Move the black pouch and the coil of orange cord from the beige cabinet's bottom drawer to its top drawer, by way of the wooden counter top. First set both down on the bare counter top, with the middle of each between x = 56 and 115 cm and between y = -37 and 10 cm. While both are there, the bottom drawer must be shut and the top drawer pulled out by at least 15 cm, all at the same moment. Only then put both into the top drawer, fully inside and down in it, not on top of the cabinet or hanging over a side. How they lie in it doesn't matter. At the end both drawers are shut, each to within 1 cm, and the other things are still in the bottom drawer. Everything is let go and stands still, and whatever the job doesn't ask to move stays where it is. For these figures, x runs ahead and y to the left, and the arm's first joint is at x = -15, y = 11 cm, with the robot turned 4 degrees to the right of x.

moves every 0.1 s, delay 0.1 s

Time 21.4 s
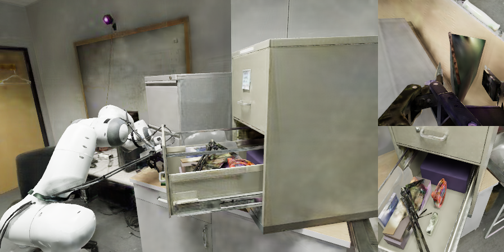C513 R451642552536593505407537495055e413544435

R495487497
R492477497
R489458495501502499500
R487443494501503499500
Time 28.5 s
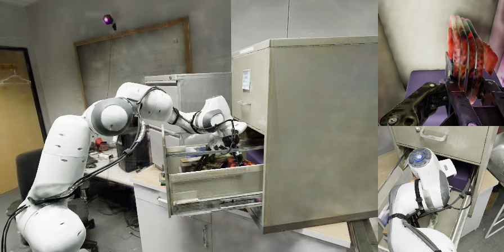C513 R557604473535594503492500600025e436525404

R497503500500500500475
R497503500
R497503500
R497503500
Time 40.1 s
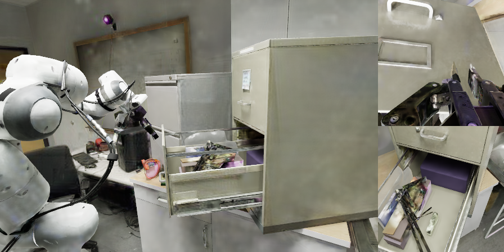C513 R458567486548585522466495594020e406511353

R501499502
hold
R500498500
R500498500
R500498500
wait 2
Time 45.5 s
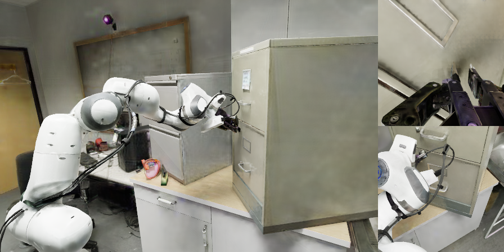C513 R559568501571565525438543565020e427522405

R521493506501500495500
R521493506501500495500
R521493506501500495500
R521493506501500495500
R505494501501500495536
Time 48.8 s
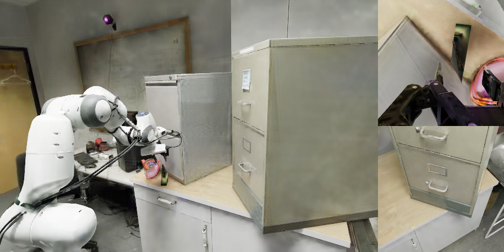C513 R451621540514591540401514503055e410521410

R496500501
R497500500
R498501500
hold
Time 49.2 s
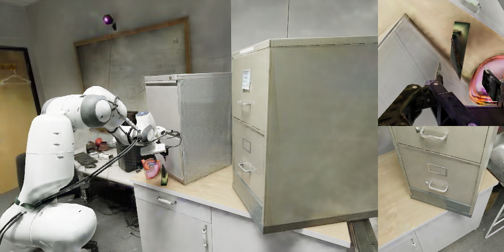C513 R450621541513591540401513502055e410521410

hold
hold
hold
hold
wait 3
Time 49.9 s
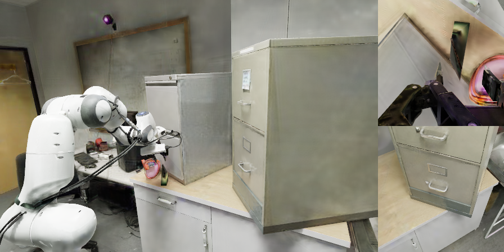C513 R450621541513591540401513502055e411521410

hold
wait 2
R500510505500498500500
R501521511500495500500
R503534517500495500500
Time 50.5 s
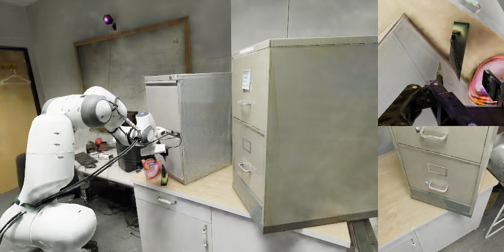C513 R450622541513591541401513501055e411521411

R505543523500495500500
R507546527500497499500
R507546530
R506539528
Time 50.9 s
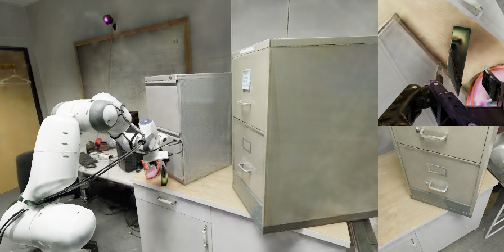C513 R450634544511591541401513497055e413526417

R506532526
R505518520
R504508515
R503500511
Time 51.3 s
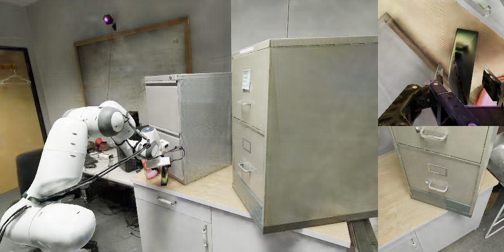C513 R452644549511591541401514497055e415532424

R501497509
R501497507500499500460
R500499506500499501460
R500500504500499501460
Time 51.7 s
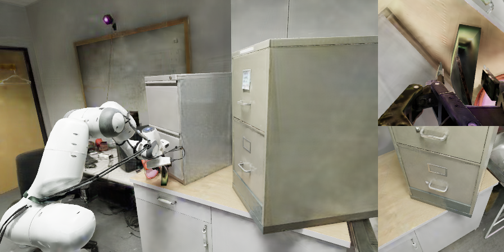C513 R452643550511590542401514496048e415533425

R501502502499500500460
R500502501499500500465
R500502499499500500474
R500502498498500500480
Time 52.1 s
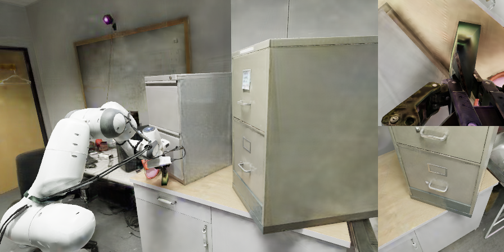C513 R452643552511590542401514496020e416534426

R499502498498500500480
R499502498499500500480
R500502498
R500502497
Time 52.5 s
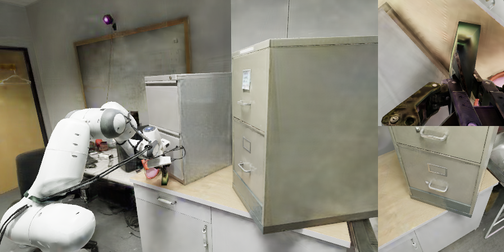C513 R452643552510590542401513496020e416534426

R500502497
R500502498
R500502498
R500502498
R500502498
R500502498
R500502498
R500502498
R500502498
R500502498
R501491494499502500490
R502480490498503501490
R509472475497509503490
R515464461496515504490
R527462444495525505490
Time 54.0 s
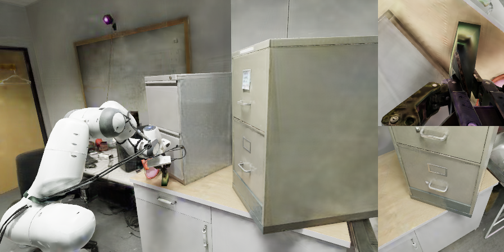C513 R454642549511592538401512499020e415533424

R534463431494531506490
R542469428495536505490
R547475430496539503490
R554480441498540501490
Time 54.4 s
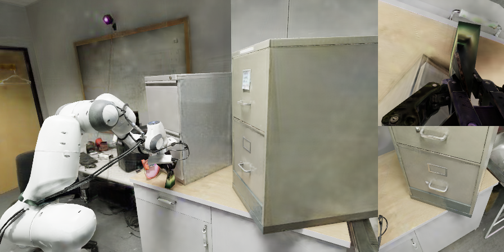C513 R466637531516595526404508528020e414526417

R558483452499540499490
R565484466501540496490
R572485477503541494490
R575490491505538491490
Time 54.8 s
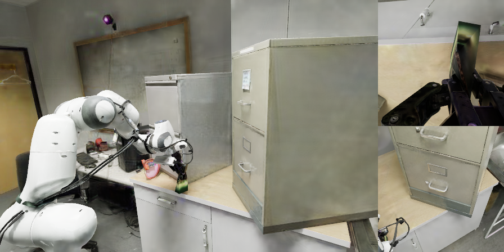C513 R486636514526596514424511564020e415524414

R577496503505536490490
R568506512505529490490
R559514518505524490490
R541518520504516492490
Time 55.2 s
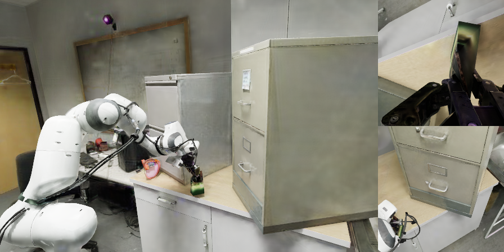C513 R507638508536593505451514586020e417528419

R528519520504510494490
R517510519504505496490
R512501517505503497490
R508499513504502498490
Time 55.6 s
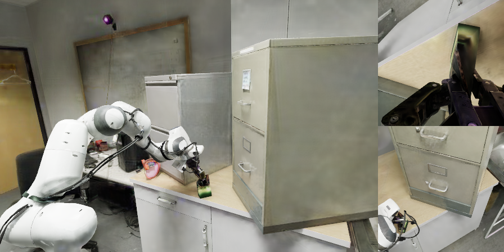C513 R514644510541591501461516591020e419535426

R506499512504501498490
R505499511504501498490
R505499511504501498490
R504499510504500499490
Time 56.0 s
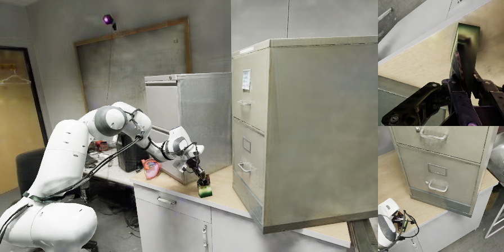C513 R515644511542591502462516591020e419536427

R503499508
R501499505
R500499504
R499499503
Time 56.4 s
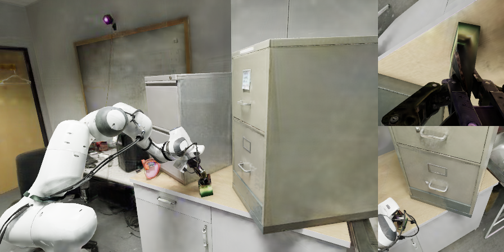C513 R516644512543590503462515591020e419537427

R498499503
R498499502
R498499501
R498499501
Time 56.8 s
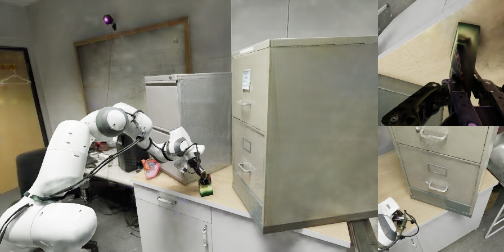C513 R516644513543590504462514592020e419537427

R498499500
R498499500
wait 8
R499499499499500500535
R499499499499500500535
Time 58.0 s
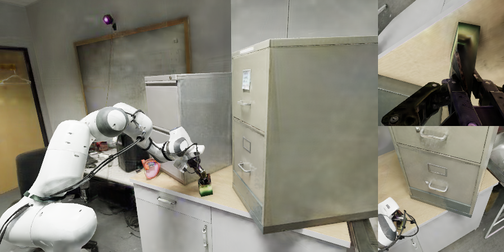C513 R516644513542590505462513592020e419537427

R499499499499500500535
R500499498499500500527
R500499498499500500518
R500499498499500500510
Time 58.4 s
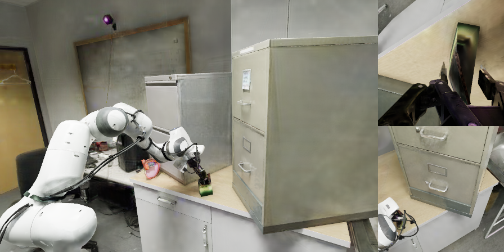C513 R515644513542590505462513591050e419537427

R500499498
R500499498
R500499498
R500499498
R500499498
hold
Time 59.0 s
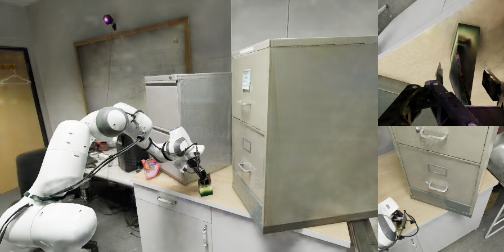C513 R515644513542591504462513591056e419537427

hold
R494488499
R489478499
R479468499500498501500
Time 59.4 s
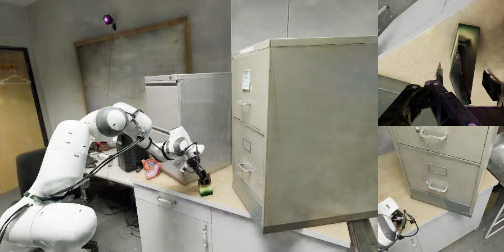C513 R515643513542591504462514591056e419536427

R472462498499497502500
R460458497499495504500
R450456497498492506500
R439457502499490507500
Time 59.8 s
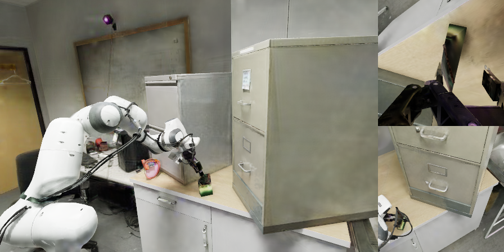C513 R507631515539592505459513590056e416530422

R431460506499488508500
R424465515500488507500
R420470521501487506500
R418476529502488505500
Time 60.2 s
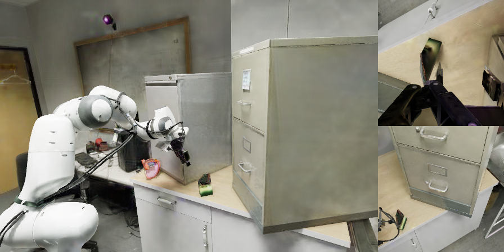C513 R487618520531595508448510585056e411523414

R417480534503489504500
R419484541504490502500
R421486546504492501500
R423489552505494500500
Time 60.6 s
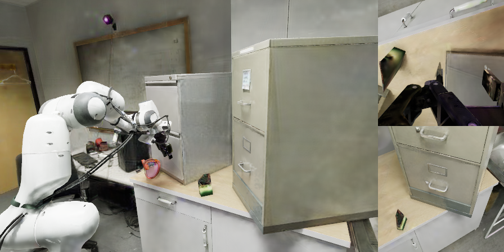C513 R461611531526596515436505577056e406521411

R425493557505496499500
R432500561505497498500
R437507564505498497500
R450517561505499496500
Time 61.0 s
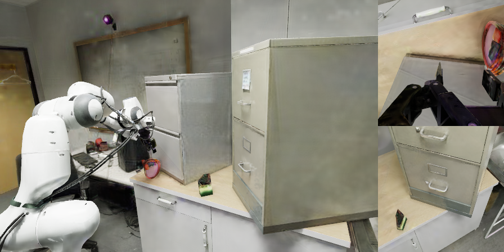C513 R435606545523595522430501571056e401523414

R461523558504500496500
R478529548503501496500
R491532541503501497500
R501526530503502497500
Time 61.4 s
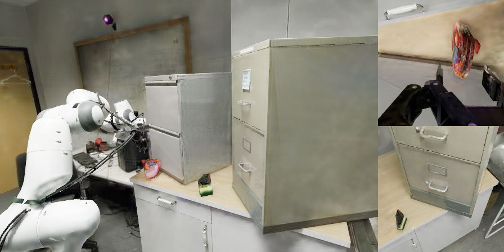C513 R422611558524594525427500569056e397530423

R504517522503502498500
R505510518503502499500
R505505515504502499500
R504505513503502499500
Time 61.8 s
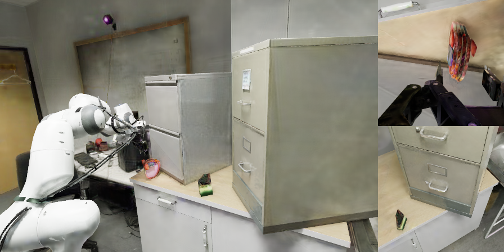C513 R421615561525594525427502568056e396534427

R504507512503502500500
R503507510503502500500
R502507508
R501504505
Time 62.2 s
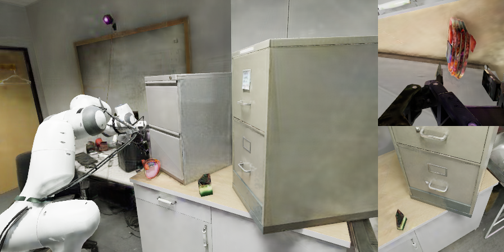C513 R422616563526593526428500570056e396535428

R499501502
R499498500
R499497499
R500498498
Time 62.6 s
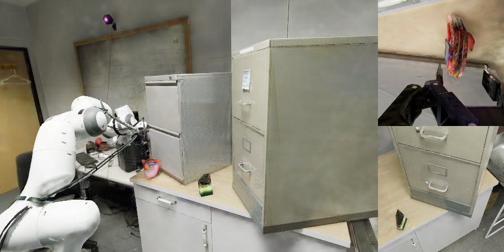C513 R422617565526593527429500570056e396536429

R500499498
R500499497
R500499497
R500499497
R500499497
R500499497
R500499497
R500499497
R500500497
R500500497
R499501497
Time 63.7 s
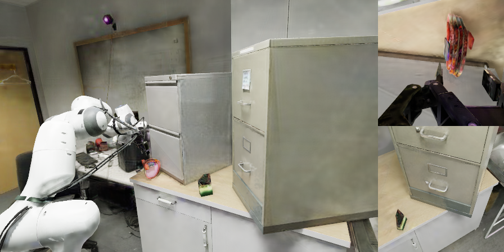C513 R423616565526593527429499570056e396536429

R499501497
R499501498
hold
hold
hold
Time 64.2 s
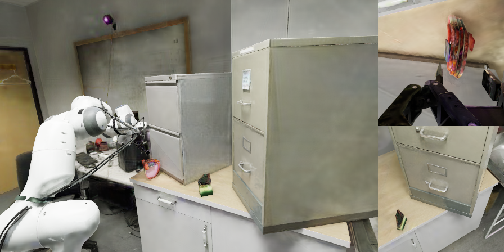C513 R422616564526593527429500570056e396536429

hold
R503511504500503499500
R505522509500505499500
R509536514500507499500
R512546519500507499500
R515551524501505499500
R516550528502504499500
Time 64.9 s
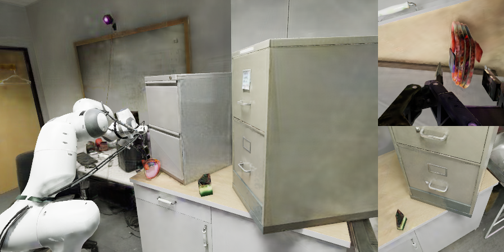C513 R424625564527593523432501573056e396538431

R514543528503503499500
R511536527503502500500
R506523523503501501500
R503513519
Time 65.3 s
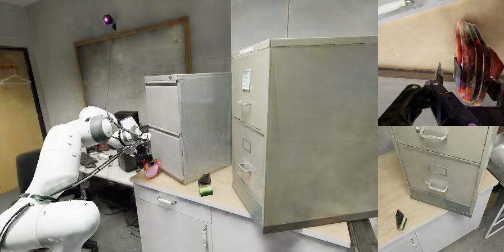C513 R429638567529593523434503575056e397546437

R500506517503501501500
R498503515
R498504514502501501460
R498505513502501501460
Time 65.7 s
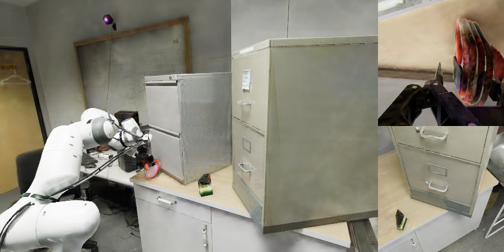C513 R429638568529593523434502575054e398547438

R499505511502501501460
R500504508501501501460
R502503505501501500465
R503502502500501500473
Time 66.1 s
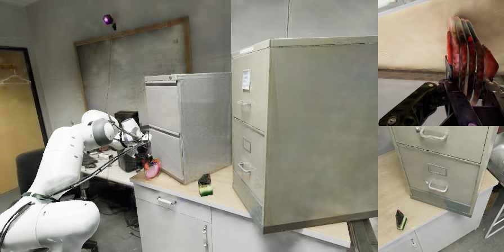C513 R428639571528593525434500575026e398549439

R503503501500500500474
R503503500500500500474
R503503500500500500474
R503503500
R503503500
R503503500
R503503500
R503503500
R503503500
R503503500
R503503500
R503503500
R503503500
R503503499
R503503499
R505493495499501500490
R506484490498501500490
R511478474496501501490
R516472458494502502490
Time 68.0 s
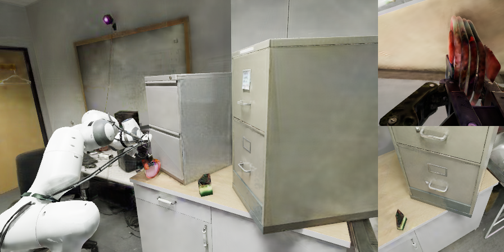C513 R428638571528593525434500575025e398549439

R525471434491502504490
R531471415489502505490
R537475400488501505490
R538480391487500506490
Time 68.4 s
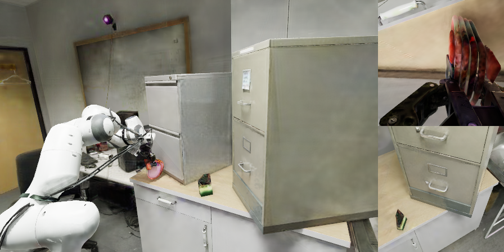C513 R436635560526595518437503578025e400542434

R540485392489500506490
R544488395491499505490
R551488411495498504490
R557487426499497502490
